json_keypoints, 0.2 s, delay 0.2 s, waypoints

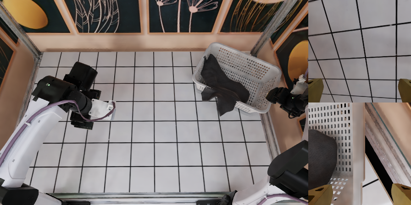R 394 -542 137, 44 -1 -90, -49 -84 -23, 60. L 328 175 208, 19 -4 -98, -97 17 -20, 78. Camera 56 -39 865, 42 -1 -91, -1 -100 0
{"right": {"points": [340.9, -540.6, 244.9, 413.2, -508.0, 146.3, 374.0, -575.6, 127.9]}, "left": {"points": [304.6, 179.6, 325.7, 280.6, 183.5, 198.5, 375.0, 167.0, 217.7]}}

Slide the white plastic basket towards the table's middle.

{"right": {"points": [353.0, -540.4, 226.1, 425.1, -507.8, 127.4, 386.0, -575.6, 109.1]}, "left": {"points": [304.6, 179.1, 325.9, 281.3, 183.0, 198.6, 375.0, 166.5, 218.0]}}
